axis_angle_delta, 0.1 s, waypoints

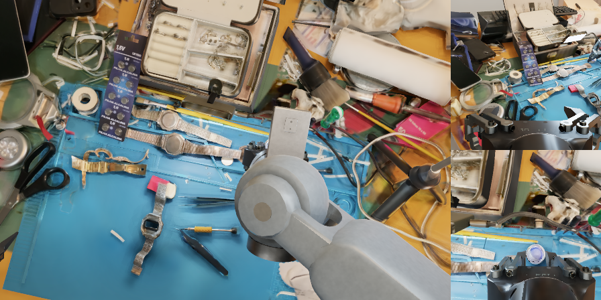R 546 -15 13, 40 7 -91, 18 -98 0, 31. L 306 324 124, 79 -24 -57, -29 -96 0, 103. Camera 355 0 770, 21 7 -98, 34 -94 0

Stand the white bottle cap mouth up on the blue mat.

right position: 0.1 0.0 1.0; rotation: 0.12 -0.95 -0.27 0.6; gripper: 2.3
